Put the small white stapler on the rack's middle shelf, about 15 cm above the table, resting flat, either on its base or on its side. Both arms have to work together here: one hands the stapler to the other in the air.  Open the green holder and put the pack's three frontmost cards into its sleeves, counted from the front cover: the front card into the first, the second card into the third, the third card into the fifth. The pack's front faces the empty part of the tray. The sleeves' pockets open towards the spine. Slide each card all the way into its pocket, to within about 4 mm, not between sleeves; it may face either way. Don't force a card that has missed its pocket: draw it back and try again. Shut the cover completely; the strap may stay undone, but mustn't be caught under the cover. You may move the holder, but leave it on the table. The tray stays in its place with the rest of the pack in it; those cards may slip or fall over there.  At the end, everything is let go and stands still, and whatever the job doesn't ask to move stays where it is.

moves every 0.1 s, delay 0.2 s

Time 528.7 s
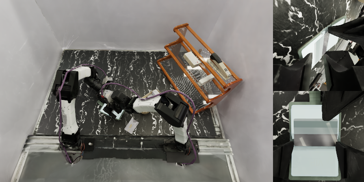C559 R462729354434569532544501590085 L455727364570562466558422477022

R492497504501499504500 L500501502
R491497504501499504500 L500501502
R491497505501500504500 L500501502
R490496505501499504500 L499501503
R489496505501499504500 L499501503
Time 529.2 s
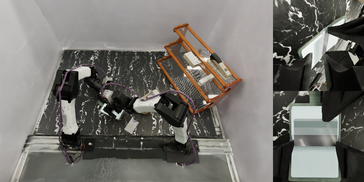C559 R461729354434568532544501590085 L455727364570562466558422477022

R488496506501500504500 L499501503
R488496506501500504500 L499501502
R489496506501500503500 L500501502
R491496505501499503500 L500501502
R491496505501499503500 L500501502
R491496505501499503500 L499501503
R491496505501499503500 L499501503
R491496505501499503500 L499501503
R491496505501499503500 L499501502
R491496505501499503500 L500501502
R491496505501499503500 L500501502
R491496505501499503500 L500501502
R491496505501499503500 L499501502
R491496505502499503500 L499501503
R491495505502499503500 L499501503
R490495505502499503500 L500501502
R489495506502499504500 L500501502
R488495506502499504500 L500501502
R487494507502499504500 L499501503
R486494507502499505500 L499501503
R485494507502499505500 L499501502
R485494507503499505500 L500501502
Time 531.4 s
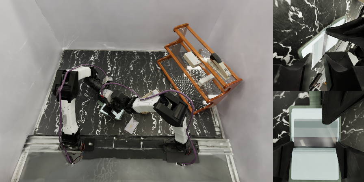C559 R460729354434568532544501590085 L455727364570563466558422477022

R485494507503499505500 L500501502
R485494507503499505500 L499501502
R487494507503499505500 L499501503
R488494506503499505500 L499501503
R488494506503499505500 L500501502
